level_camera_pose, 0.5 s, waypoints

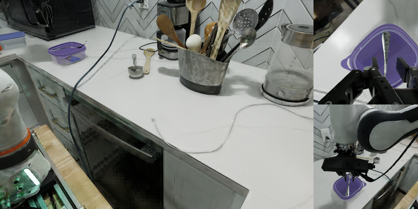R -509 266 998, 2 100 0, -9 0 100, 36. Camera 430, -1 58 81, 100 2 0
R373567500502600500491500600036

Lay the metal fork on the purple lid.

R373566499500600500490501600036
